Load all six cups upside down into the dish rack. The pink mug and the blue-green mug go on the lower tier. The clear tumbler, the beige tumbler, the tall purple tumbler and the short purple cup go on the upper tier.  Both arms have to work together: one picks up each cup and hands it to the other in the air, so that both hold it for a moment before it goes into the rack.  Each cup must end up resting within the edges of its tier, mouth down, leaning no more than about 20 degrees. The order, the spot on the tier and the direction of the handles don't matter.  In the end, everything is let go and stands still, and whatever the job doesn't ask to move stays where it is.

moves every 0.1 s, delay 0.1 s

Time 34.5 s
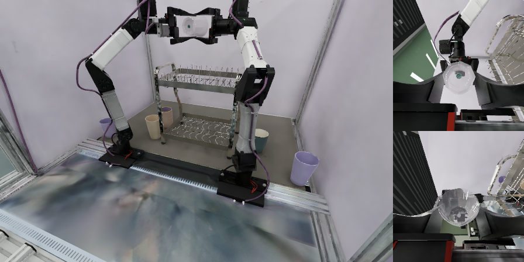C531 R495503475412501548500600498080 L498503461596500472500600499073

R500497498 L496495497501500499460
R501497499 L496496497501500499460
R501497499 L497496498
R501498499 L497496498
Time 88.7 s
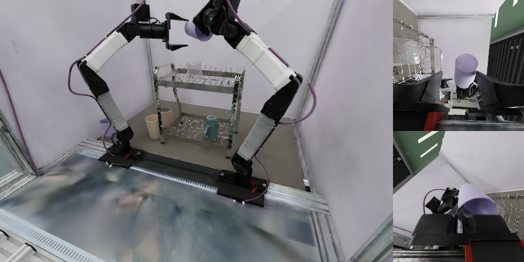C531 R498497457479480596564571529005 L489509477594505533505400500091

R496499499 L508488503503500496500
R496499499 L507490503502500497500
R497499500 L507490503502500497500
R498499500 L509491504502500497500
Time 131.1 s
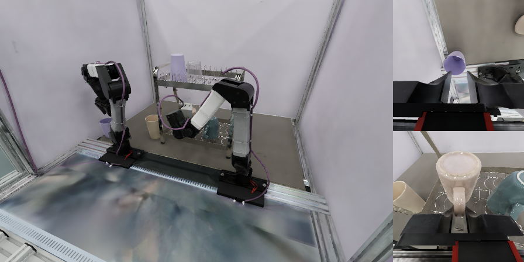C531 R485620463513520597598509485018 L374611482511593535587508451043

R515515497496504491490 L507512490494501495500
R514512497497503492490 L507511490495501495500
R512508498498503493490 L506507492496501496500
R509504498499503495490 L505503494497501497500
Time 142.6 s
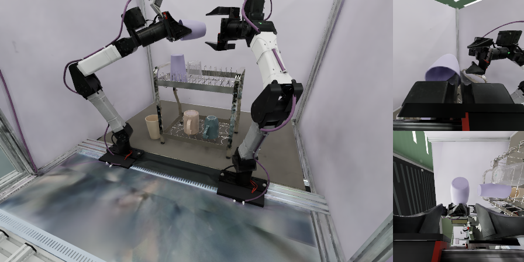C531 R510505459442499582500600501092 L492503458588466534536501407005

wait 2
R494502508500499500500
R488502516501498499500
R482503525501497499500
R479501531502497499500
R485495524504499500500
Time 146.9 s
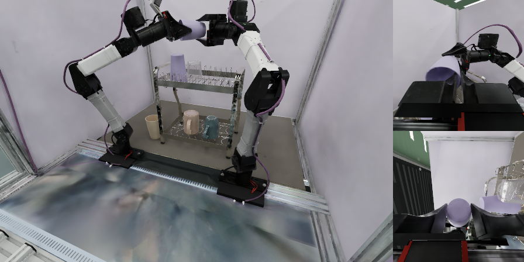C531 R499506476440499580501600502065 L492501457586463534536497407021

R504503502 L504516500504499509500
R505503503 L507522500505499512500
R504503502 L507523501504499512500
R503503502 L507523500504499512500
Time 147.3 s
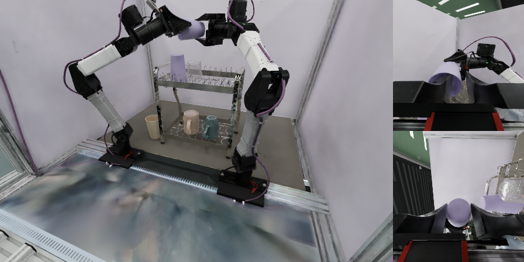C531 R499506476439499579501600502065 L491498457584458534535494407035

R503503502 L507522499503500511500
R503503502 L506519499502500510500
R513503505 L492515495501500507500
R524503509499500498490 L479511490500501505500
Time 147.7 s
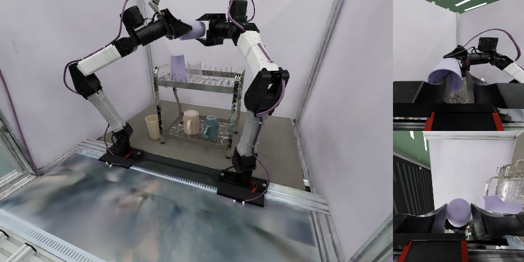C531 R500506476440499580501600502065 L492502458587464534537499407035

R531506508503500491490 L464507489499500503500
R530508503507498484490 L455505494498499502500
R519508493509495480490 L459512511495495506500
R511506486510494479490 L467521524493493512500
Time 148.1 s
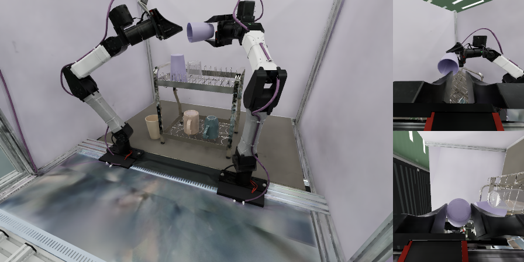C531 R511508481443501582509600505065 L480501454588464532534500406035

R505506485509494481490 L479527527492492514500
R504509487508495481490 L483528531490493516500
R505511489507497481490 L483528529488495516500
R505510490507497481490 L481523528487496514500
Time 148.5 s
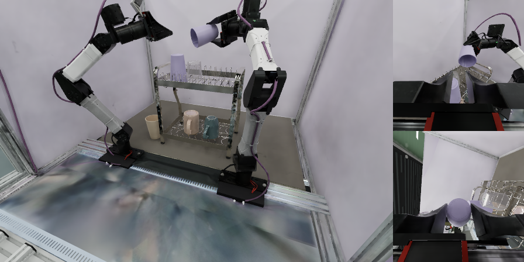C531 R514508478440503580526595515065 L470506464587476543545501411035

R506510490508498481490 L481524525486497514500
R507511490508498480490 L485529522485498515500
R506512491507498482490 L488530519485499515500
R506511490507498481490 L486532517484499514500
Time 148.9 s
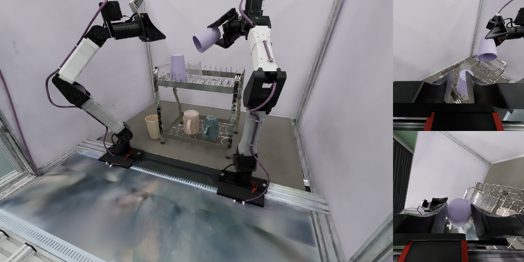C531 R516510476440507579542588524065 L461511476583492555555499417035

R505510490508497481490 L483532514484499514500
R505510490507498482490 L480529513485498512500
R505511492507498482490 L478530509486498511500
R505512493507498482490 L478533508486499512500
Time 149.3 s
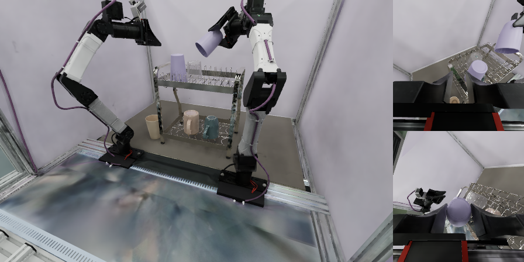C531 R517512474440510579555577532065 L454519483578512561562497421035

R506511493507498482490 L477533507487498512500
R506510494507498482490 L478534507487499512500
R505510495507498482490 L479537506487499512500
R505511496507498481490 L478540506487499512500
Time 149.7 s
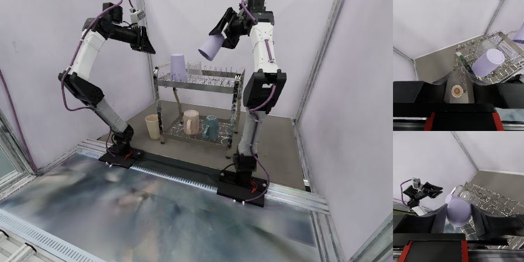C531 R519514472440513579566564539065 L445529488571529564568495427035

R505513498507499481490 L480542504487499512500
R504513499507499481490 L483546503486500512500
R503513500507499481490 L485551504485500512500
R502510500505500486490 L490539503488500509500
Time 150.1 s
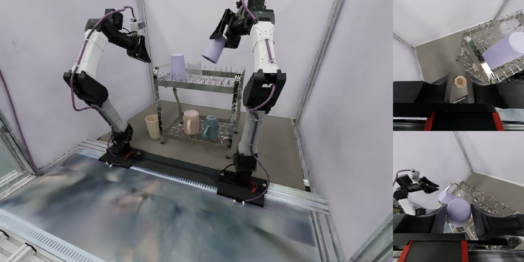C531 R520516472441517579574549545065 L438540489564545562571495430035

R501510501506499485490 L491539503489500508507
R500511503506499484490 L491540503489499509507
R500511504506499484490 L490542504488498509505
R498515509507499481490 L488545505487497510500
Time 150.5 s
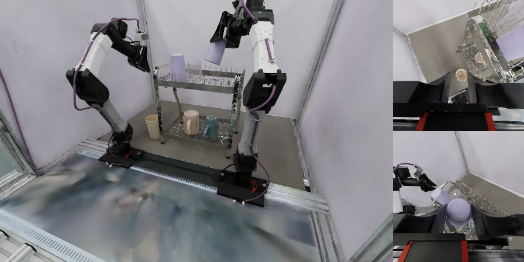C531 R520518473442519579579535550065 L436553490560558555571493430041

R496517514508499479490 L487546505487496511500
R497516513507500482490 L488539504490496509500
R495519516506500484490 L489541503489496510500
R495522520505501485490 L490542502489497511500
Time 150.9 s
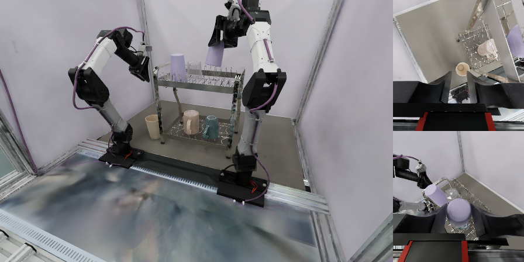C531 R519521475443522579582517554065 L434565490553569548573492432042

R492520522507501485490 L490549501488497512500
R494512517507501489490 L492539501490498510500
R497513514507501492490 L493539501491498510500
R499515510506502495490 L495539502492498511500
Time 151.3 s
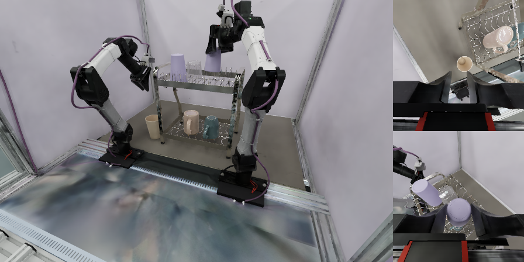C531 R516528480445527579583506556065 L431577490545580540575491434042

R498518507505501496490 L496547500490498512500
R497514502506501497490 L497549500490498512500
R498509500507501498490 L497545502491497511500
R499504499507501499490 L498536503494496509500
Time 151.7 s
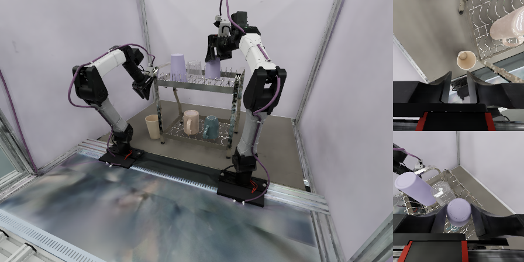C531 R516537483446530579583503556065 L430590487536588530574492433042

R499500499507501500490 L499531504496496507500
R499496500506501500490 L500527504498496505500
R499497499505501500490 L500525504498496504500
R499497499504501500490 L500522503498497503500
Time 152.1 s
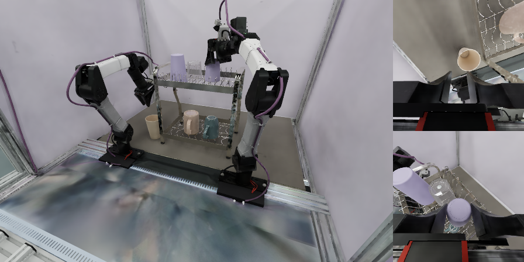C531 R516540483446528580583501555065 L430599487530592525574494433042

R499498498503501500490 L500518503499497503500
R500498497 L500516503499497502500
R500498497 L501516502499497502500
R500499497 L500515502499497502500
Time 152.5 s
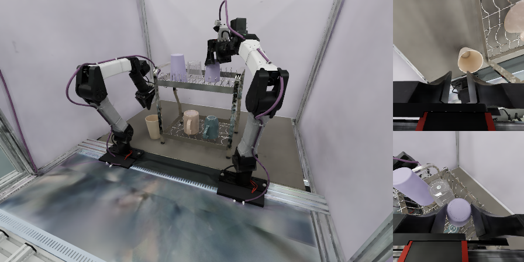C531 R516540483446527580583501555065 L430604487528593524574495433042

R499499497 L500516501498497502500
R499500497 L500514501498497502500
R499500497 L500511501499497502500
R500499497 L500509501499497502500
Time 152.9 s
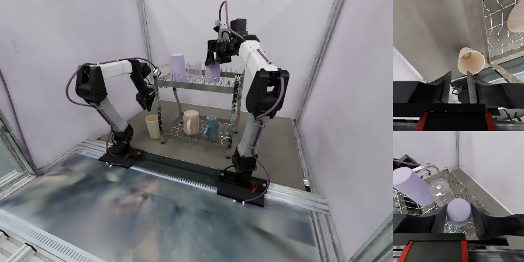C531 R516540483446526580583500555065 L430606487527593523575495434042

R500499497 L500508501499497501500
R500499497 L500507501499497501500
R499499498 L499507500498497501500
R499500498 L499506500499497501500
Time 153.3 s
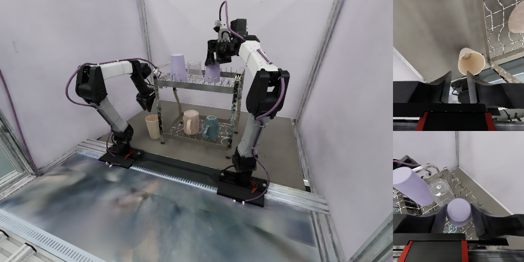C531 R516540483447526581583500555065 L430607487527593524575495434042

L500504500
L500502500
hold
hold
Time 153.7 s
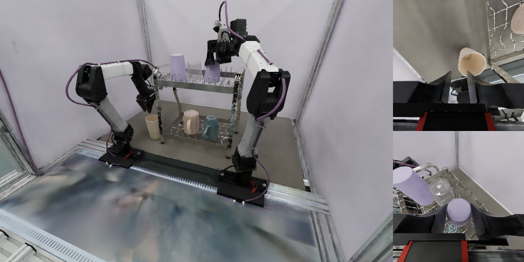C531 R516540482447525581584500555065 L430608487525594523576495436042

hold
hold
R500500500500499500519 L499510501
R500500500500499500519 L498521502
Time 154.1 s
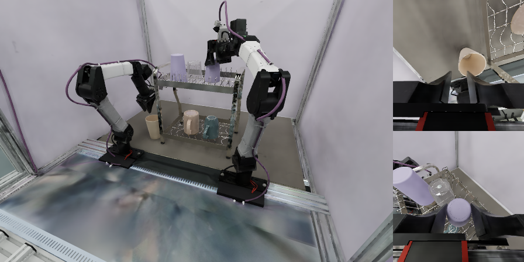C531 R516540482447525581584500555065 L430609487525594524577496436042

R500500500500499500518 L498532502
L499534504
R503490495 L501528507503501498500
R505479491 L502521509504501498500
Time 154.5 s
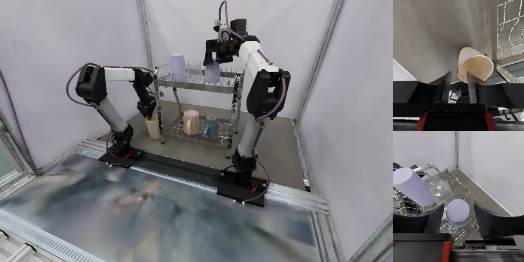C531 R516540483447525581584499555083 L429619485523595520577494436042

R509470484499500501500 L502510509505501498500
R512468479498500502500 L501503508504501498500
R514479474494501505500 L500499506503501498500
R513488472490500507500 L500498504
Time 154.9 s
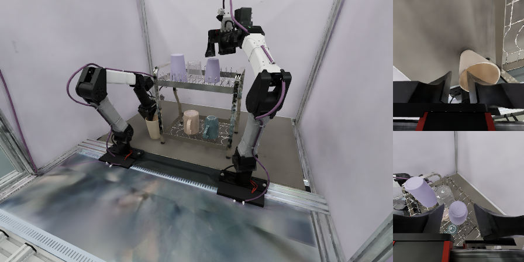C531 R518529480448520583584497554083 L430624487524595521577495436042

R511495471488500510500 L499498502502501499460
R509495468487500513500 L499499501501501499460
R505493466487501517500 L499499501501501499472
R502490463487501521500
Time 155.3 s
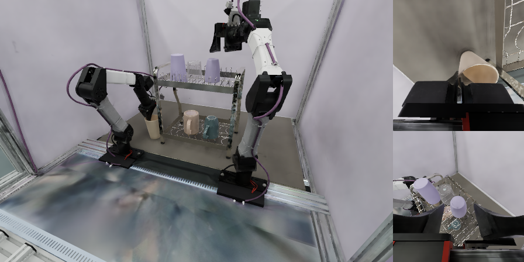C531 R523524473448520583585506552083 L430624488525594523577495436005

R499487464487501524500
R497487466486502527500
R494489472484502528500 L501487500
R492492477483502529500 L501474500
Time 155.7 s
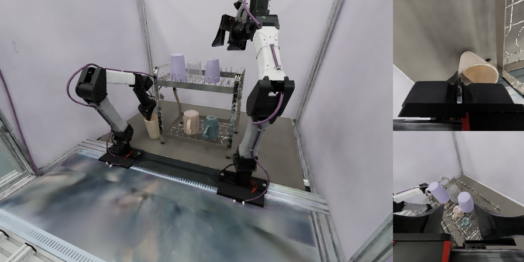C531 R524519463447515584584526548083 L429623488525594523576496435005

R492496483483502528500 L500460505502500498496
R493497488483502526500 L499449511505499496496
R494497492486502523500 L498450512505499495496
R495495495488502521500 L498453511506500494496
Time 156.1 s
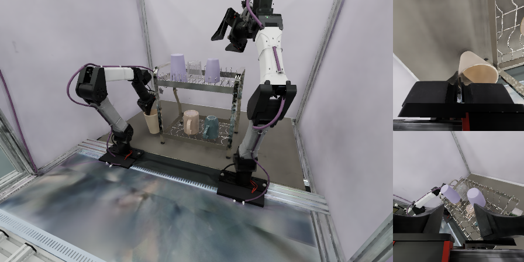C531 R522516457446512583576550542083 L429614491527592527577497436005

R495495497488502520500 L499453511506501493496
R495494497489502520500 L500452514508501492496
R496495499491501516500 L502462511506501493496
R496495499491501516500 L503463512507502492496
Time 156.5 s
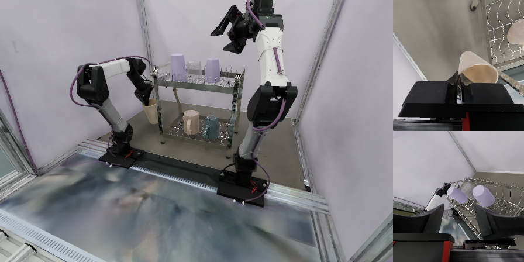C531 R521514456446510583567566536083 L428601496532588536577497437005

R496494499491501516500 L505462513507502491496
R495494500491502518500 L504454518510502490496
R496496500492501514500 L505461516508502492496
R496496501492502515509 L506461515509502491496
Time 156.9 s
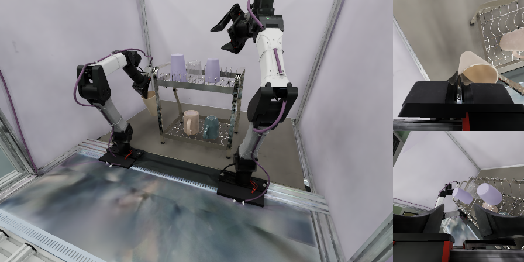C531 R520512455446507584557576531083 L427590500538582543577497437005

R496494502492502516509 L507461515508502490496
R495494503491502517507 L506454519511502489496
R497495504492503514500 L506460516509502490496
R497495505492503515500 L508459516510503490496
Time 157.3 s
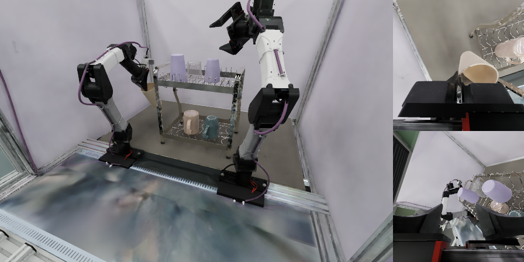C531 R518511454445505583548583527092 L427581504543575549577497437005

R497495506491504516500 L508457517511503489496
R497495507490504517500 L508450521513502488496
R499496507492503514500 L507457517511502490496
R499496508492504514500 L509455518512503489496
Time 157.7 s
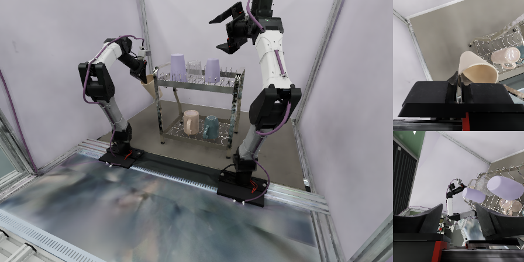C531 R517509454445503584536591520092 L427570509550566556577496436005

R499497509492504514500 L510453519513503488496
R497496509491504516500 L510446522514503487496
R499497508493503513500 L510453518513502489496
R499497509493503512500 L512451516513503488496
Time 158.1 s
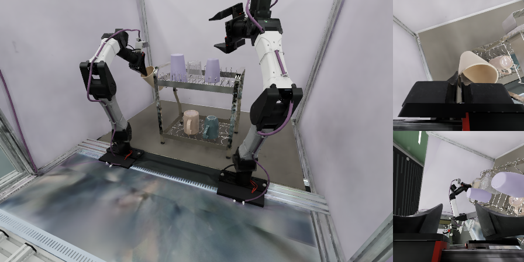C531 R515508455446501584525596514092 L428559514555556562576497435005

R499498510493503512500 L513450514513503487496
R498498510493503512500 L513442516514503486496
R499500510494503510500 L511450514512502488496
R499500510494503509500 L514450510512503488496
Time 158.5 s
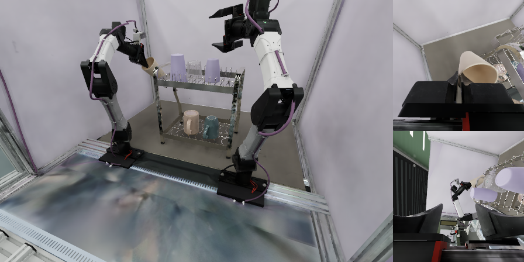C531 R514506456447500585516598510092 L430548517561544566575496433005

R499499510494503509500 L517450506512504487496
R498499510494503510500 L519443506514505485496
R499500510495503508500 L517450505512505488496
R499501511495503508500 L522450499512506488496
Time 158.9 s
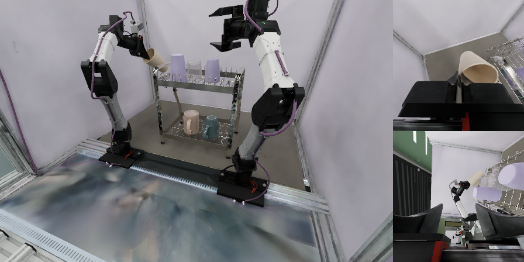C531 R514506457448499585509599506092 L433538519566532568573495432005

R500501511495503507500 L526451494511507488496
R499501511495502508500 L531448490512508486496
R500501510495502506500 L526454491511506489496
R500503510496502505500 L526454485511506489496
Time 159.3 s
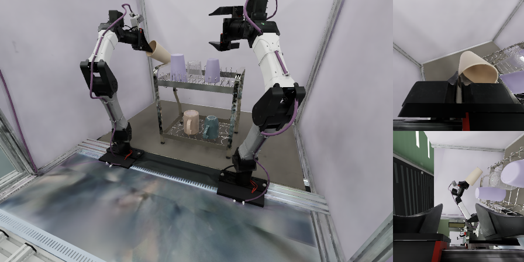C531 R513505457449498586503600504092 L439529519572521567569493428005

R500503509496502503500 L528452479512506488496
R500503508497502502500 L532449473513507487496
R500503508497502502500 L524455477512505489496
R500503508497502502500 L522460478511504489496
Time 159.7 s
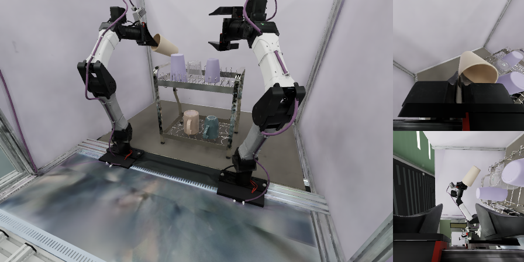C531 R513505458449498586501600503092 L448520513579510561562493422005

R500503507497501501500 L523466479509504489496
R501502505 L529468477508505488496
L523473482506504490496
R501498498 L521473482507503489496
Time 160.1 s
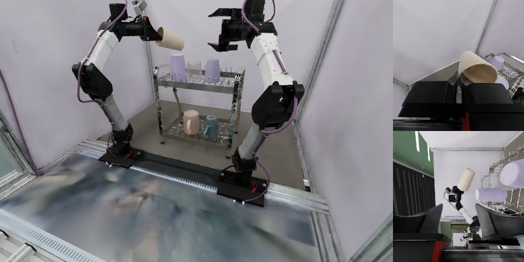C531 R513506461450500587500600500092 L457513504584499554554495416005

R500497496 L521474480507503488496
R500497496 L527474475507505487496
R501498496 L520475480507503488496
R501499497 L518474480507502488496
